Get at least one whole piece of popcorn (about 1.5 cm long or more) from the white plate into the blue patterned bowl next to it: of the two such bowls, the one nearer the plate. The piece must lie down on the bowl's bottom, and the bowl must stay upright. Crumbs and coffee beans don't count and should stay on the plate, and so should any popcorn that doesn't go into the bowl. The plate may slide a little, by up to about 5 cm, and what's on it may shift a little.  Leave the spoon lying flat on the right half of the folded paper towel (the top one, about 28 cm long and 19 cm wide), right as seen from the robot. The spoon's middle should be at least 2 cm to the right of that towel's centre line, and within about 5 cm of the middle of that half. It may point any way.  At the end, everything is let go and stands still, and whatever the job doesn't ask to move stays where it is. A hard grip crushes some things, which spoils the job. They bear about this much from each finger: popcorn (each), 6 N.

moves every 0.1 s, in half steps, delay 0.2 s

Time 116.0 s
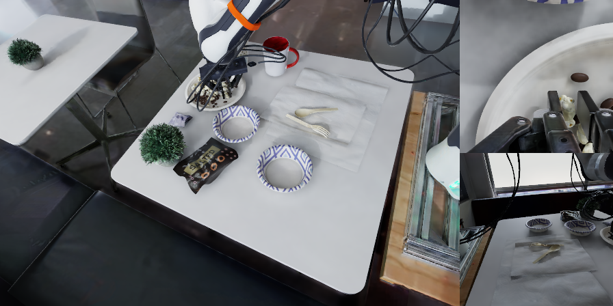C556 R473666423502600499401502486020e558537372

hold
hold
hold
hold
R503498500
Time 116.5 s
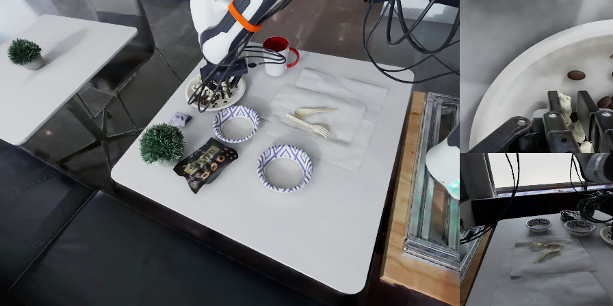C556 R472666423500600500401500485020e558537372

R503498500
R503498500
R503498500
hold
hold
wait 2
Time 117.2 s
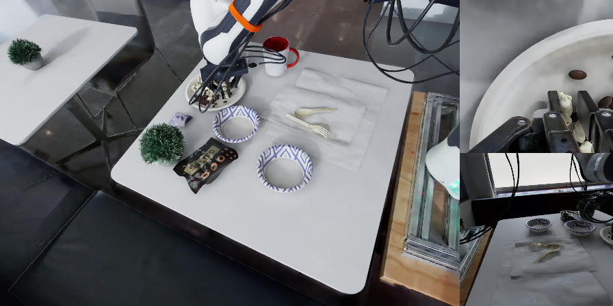C556 R472666424501600500401501484020e558537372

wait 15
R500498500500500500491
R500500500500500500491
R500500500500500500493
hold
hold
hold
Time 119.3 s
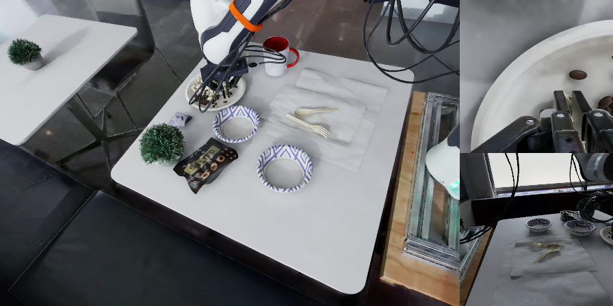C556 R472666424501600500401501484010e559536372

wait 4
R500484500
R500468500
R503446492
R508428479
R513430470
R516438461
R516460470
R515480478
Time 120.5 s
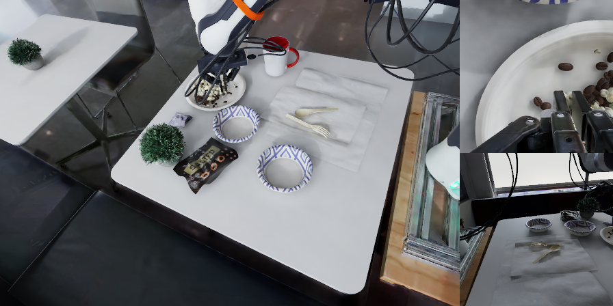C556 R471657422499600501401499484010e561532370

R511494488
R507502493
R504502496
hold
hold
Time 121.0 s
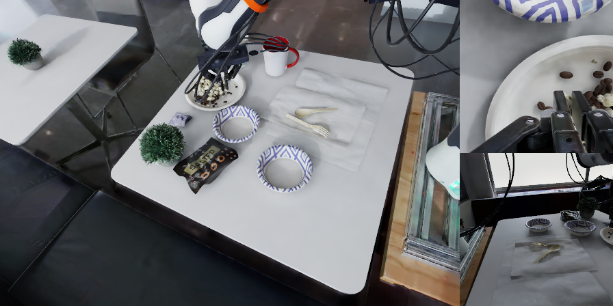C556 R473653419500600500401500484010e564528369

hold
hold
hold
R500498503
hold
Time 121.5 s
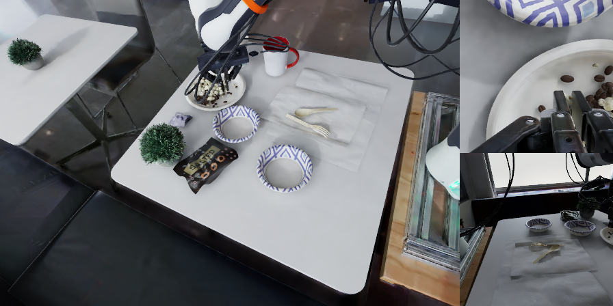C556 R474653418500600500401500484010e563527368

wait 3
R501500483
R506500465499498501500
R514498437
R522496413
R524496409
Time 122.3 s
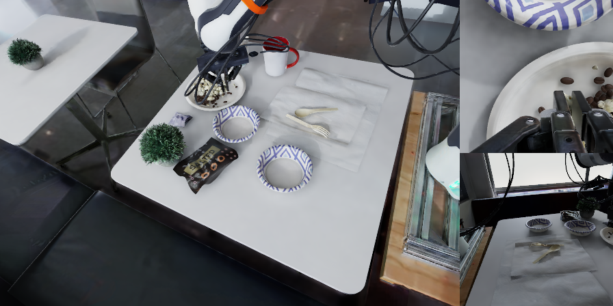C556 R474653417501600500401501484010e563527367

R524494406501498504500
R525496405503496506500
R527498404501496507500
R522498429501498507500
R519514440501498507500
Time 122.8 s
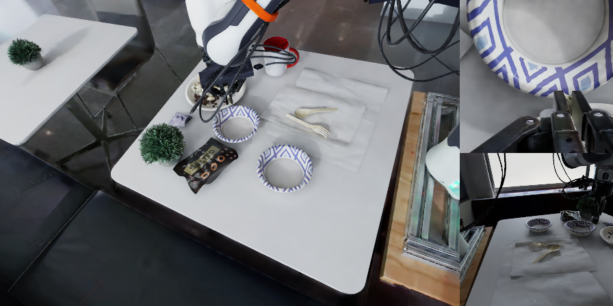C556 R477653400503600499402503482010e565521361

R516528451503498506500
R512538457503498506500
R509540459503498506500
R502528472501498507500
R497528484501498507500
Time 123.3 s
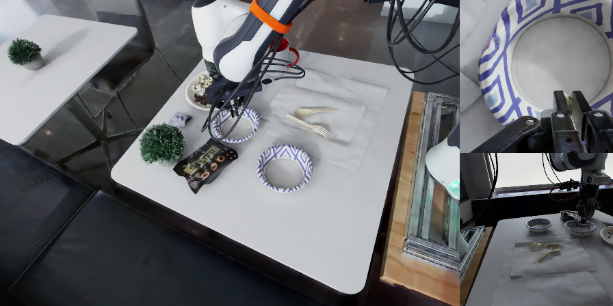C556 R481656389503600499402503481010e567518357

R492528494501498507500
R490532498501498507500
R489534499503498506500
R489536499503498506500
R489530499503500506500
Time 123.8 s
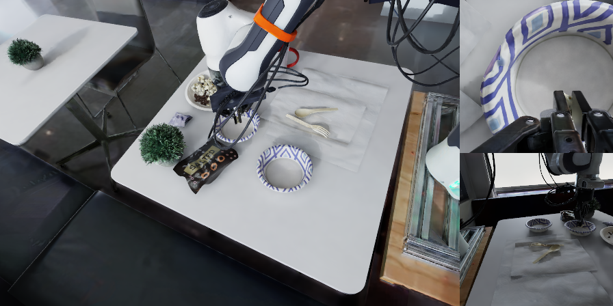C556 R483659387503600499402503481010e566519356

R486528499501500507500
R486524499501498507500
R486522499501498507500
R487522501503498506500
R487518501503498506516
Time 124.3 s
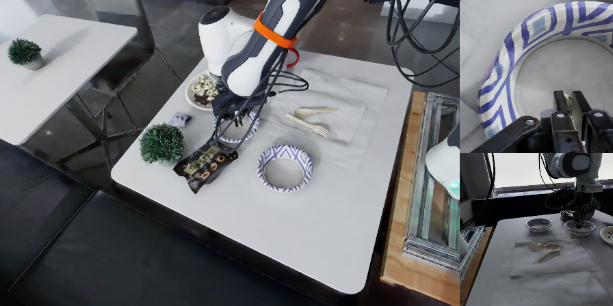C556 R483662386503600499402503481010e565520357

R486516502503498506516
R486514502501498507513
R486514502501498507500
R486514502501498507500
R490514501
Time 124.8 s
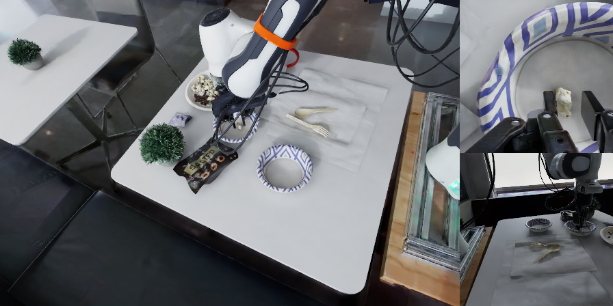C556 R483663386503600499402503481027e565521357

R493510498
R496504498
hold
hold
R501496501
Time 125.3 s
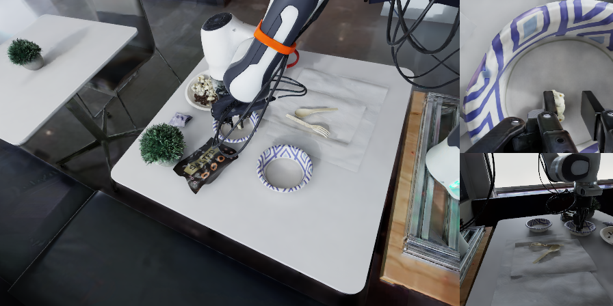C556 R481665386500600500402500480027e564522358

hold
hold
hold
hold
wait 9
R503492500
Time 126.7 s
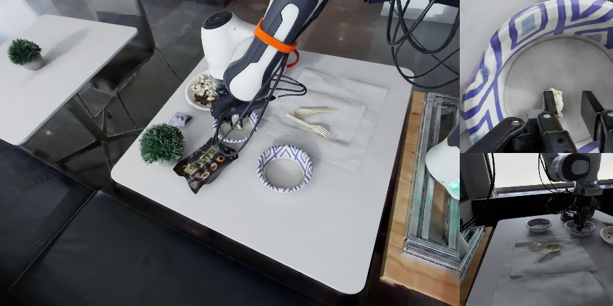C556 R481665387500600500402500480027e564521358

R503484500
R503468500
R504454499
R511438498500490497500
R517426495499480496500
R537422496499468496500
R554424500499462496500
